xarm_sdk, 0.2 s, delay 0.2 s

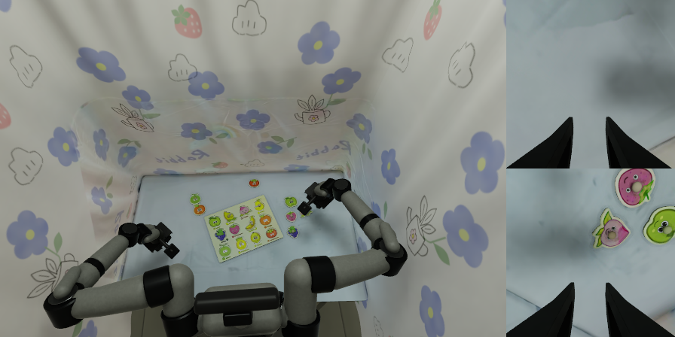R 428 -310 122, 1 0 -100, 77 64 1, 26. L 302 325 108, 0 -2 -100, -73 69 -1, 27. Camera -98 -44 1299, 52 -1 -85, -6 -100 -2
right.set_servo_cartesian([428.5, -309.7, 122.0, 179.4, 0.2, 129.9])
right.set_gripper_position(245)
left.set_servo_cartesian([302.0, 324.6, 107.6, -179.2, -0.4, -133.3])
left.set_gripper_position(252)

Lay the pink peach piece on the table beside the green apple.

right.set_servo_cartesian([428.1, -309.9, 122.2, 179.4, 0.2, 129.9])
right.set_gripper_position(251)
left.set_servo_cartesian([301.9, 324.5, 107.5, -179.2, -0.5, -133.3])
left.set_gripper_position(258)
